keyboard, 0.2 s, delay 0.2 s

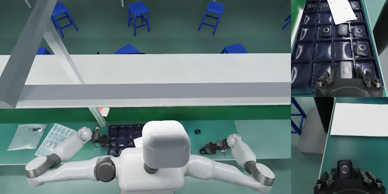R 508 1431 276, -45 89 -8, -16 0 99, 39. L -248 1360 322, 57 82 -1, 0 -1 -100, 39. Camera 1456, 1 87 49, 100 -1 0

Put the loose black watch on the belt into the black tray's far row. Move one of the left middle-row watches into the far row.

R> a47 r19 w18 q1 j1 x11 L> d12 r9 w27 i1 q1 x11
